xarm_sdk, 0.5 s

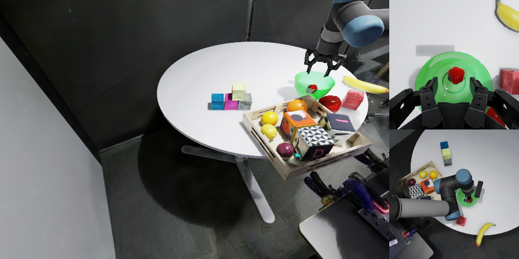R 590 -199 113, 11 -18 -98, -84 -54 0, 54. Camera 126 542 548, 66 -23 -71, -41 -91 -8
arm.set_servo_cartesian([589.8, -198.5, 112.9, -179.9, -12.1, -57.5])
arm.set_gripper_position(538)

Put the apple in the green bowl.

arm.set_servo_cartesian([589.4, -198.2, 119.3, -180.0, -11.7, -57.5])
arm.set_gripper_position(849)
